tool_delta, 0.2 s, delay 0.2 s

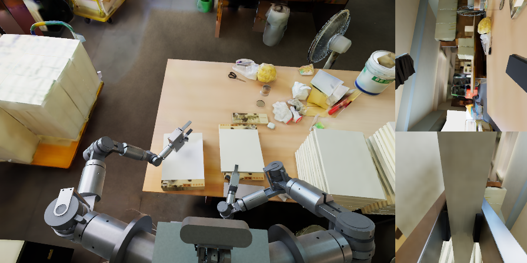R 244 1281 520, 25 14 96, 0 -99 14, 14. L -40 1196 760, 64 -7 77, 5 100 6, 94. Camera 1425, 1 85 52, 100 -1 0

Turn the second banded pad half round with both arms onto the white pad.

R482469519505499499486 L484501487488448495502
